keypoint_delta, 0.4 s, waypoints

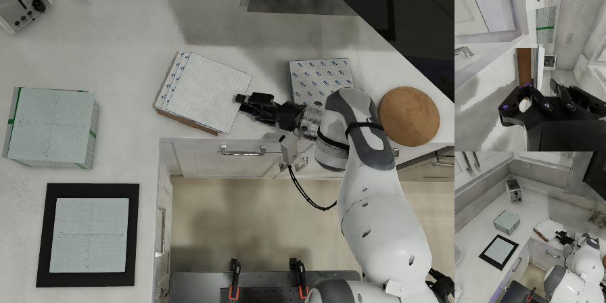R 96 902 348, -89 30 36, -27 -96 12, 46. Camera 990, 6 97 23, 100 -6 0

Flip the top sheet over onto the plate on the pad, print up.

R504506503501504501499495501
